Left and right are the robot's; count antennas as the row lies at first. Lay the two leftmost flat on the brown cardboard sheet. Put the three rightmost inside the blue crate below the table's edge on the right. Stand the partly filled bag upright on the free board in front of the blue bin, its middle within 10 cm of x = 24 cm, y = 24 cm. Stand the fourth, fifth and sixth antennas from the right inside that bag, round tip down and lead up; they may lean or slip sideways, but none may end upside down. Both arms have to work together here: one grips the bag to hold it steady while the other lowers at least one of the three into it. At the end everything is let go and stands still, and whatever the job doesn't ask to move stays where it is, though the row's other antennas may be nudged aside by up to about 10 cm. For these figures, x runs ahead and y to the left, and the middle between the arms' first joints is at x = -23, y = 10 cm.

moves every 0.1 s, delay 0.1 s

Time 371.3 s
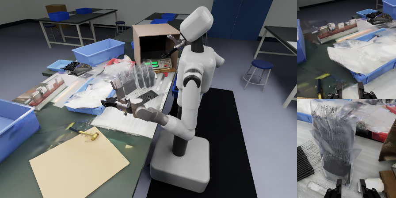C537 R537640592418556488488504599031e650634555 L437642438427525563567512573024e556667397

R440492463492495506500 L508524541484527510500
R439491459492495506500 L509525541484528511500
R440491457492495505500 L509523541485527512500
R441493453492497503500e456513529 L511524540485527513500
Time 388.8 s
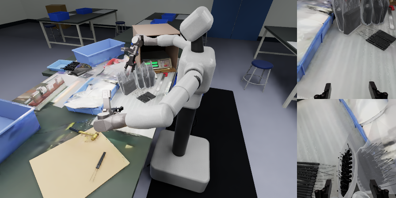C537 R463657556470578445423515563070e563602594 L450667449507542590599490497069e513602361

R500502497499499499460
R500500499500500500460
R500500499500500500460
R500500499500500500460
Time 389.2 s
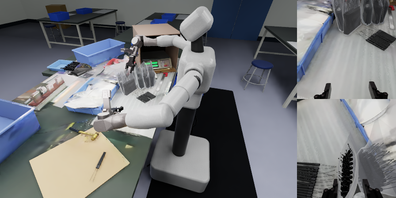C537 R463658555471578444423516562043e563603594 L450667449507542590599490497069e513602361

R500500500500500500460
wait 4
R500494500
R500489499
R497484484500497500490
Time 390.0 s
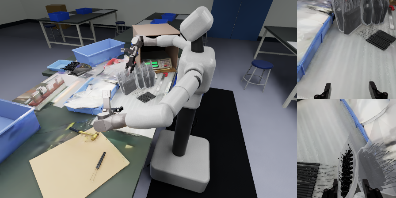C537 R463657555471578445424516562043e562602593 L450667449507542590599490497069e513602361

R494480469499495501490
R490483452499490501490
R488488446499488501490
R487493443500487501490
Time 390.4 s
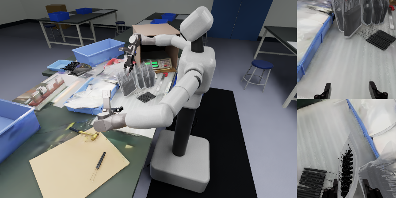C537 R461652543476578442418516555043e556601590 L450667449507542590599490497069e513602361

R488497446500486501490
R488498445500486500490
R488498445500487500490
R488499444499488500490
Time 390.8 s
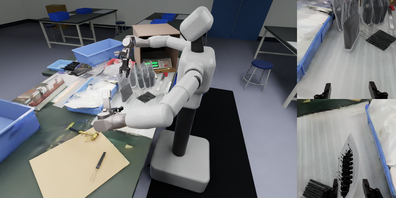C537 R456652521487578439409516539043e543600580 L450667449507542590599490497069e513602361

R489502445499489500490
R491508452500491500490
R493512457500493500490
R496513476500497500490
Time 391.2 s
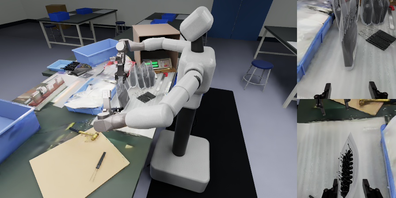C537 R451654501496578438405516526043e532600566 L450667449507542590599490497069e513602361

R499512490
R499507500
hold
R500500500499500500528
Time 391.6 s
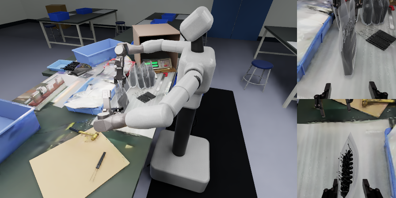C537 R451658497497578438404516524043e530602562 L450667449507542590599490497069e513602361

R500500500499500500528
R500499500500500500525e499495500
R499499500500500500507e499495499
hold
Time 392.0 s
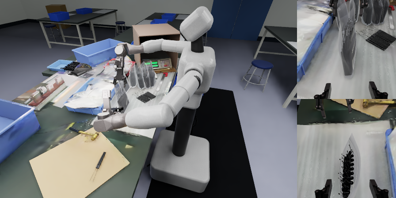C537 R451658496497578437404516524069e530602562 L450667449507542590599490497069e513602361

hold
hold
hold
hold
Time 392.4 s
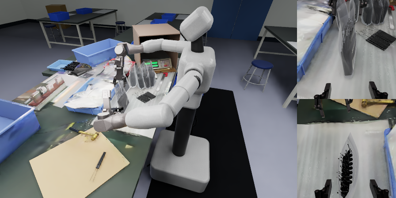C537 R451658497497578437404516524070e530601562 L450667449507542590599490497069e513602361

hold
hold
hold
R500494504
R500487509
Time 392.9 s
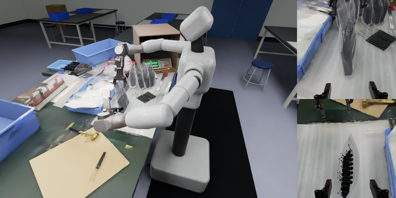C537 R451658497497578437404516524070e530600563 L450667449507542590599490497069e513602361

R501475525
R502467538
R512476542500513498500
R524490539500525494500
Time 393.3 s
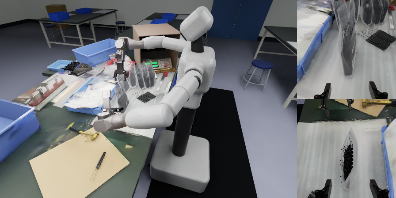C537 R452648507496578437405517527070e534597568 L450667449507542590599490497069e513602361

R535508529500528493460e550511555
R535519520500528494460e549522543
R534525512501524494471
R529525509501521495490
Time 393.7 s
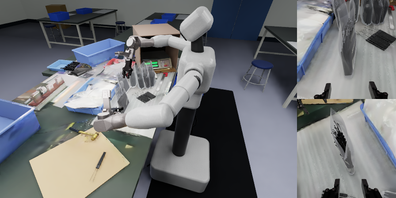C537 R463652518478579443426524563035e551602586 L450667449507542590599490497069e513602361

R525523504500518496500
R523523503500516496500
R521522502501515497500e522515508
R521521502501516497500e520505508
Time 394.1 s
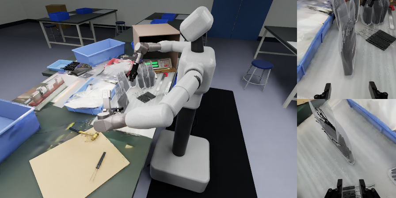C537 R471660520467581452447526581030e562614591 L450667449507542590599490497069e513602361

R523522505502517496500
R525524504502518495500
R530529503503522494500
R536533504504525494500
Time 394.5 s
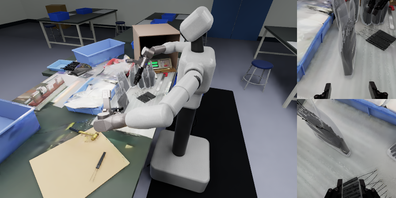C537 R479669522460584464473526593030e569616594 L450667449507542590599490497069e513602361

R543534503505527493500
R546533503505529492500
R546530501504529492500
R546528500503527492500
